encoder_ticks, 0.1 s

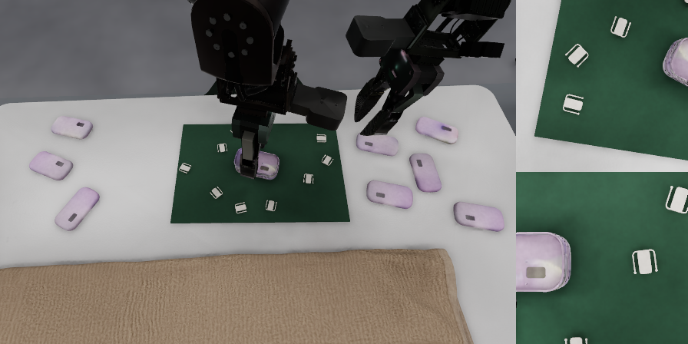R joints -89 -8 107 -80 -87 71 0, 410 -16 34, 0 0 -100, 95 -30 0, 59. L joints -72 62 -86 -127 33 64 -39, 368 189 80, 3 -24 -97, -99 -14 0, 29. Camera 715 -23 559, -47 1 -88, 4 100 -1
1037,1952,3264,1141,1063,2850,2051,59,1228,2752,1066,605,2422,2780,1600,29

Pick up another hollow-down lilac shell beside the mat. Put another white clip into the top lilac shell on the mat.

1026,1945,3258,1131,1055,2859,2050,60,1227,2751,1068,604,2423,2782,1601,29
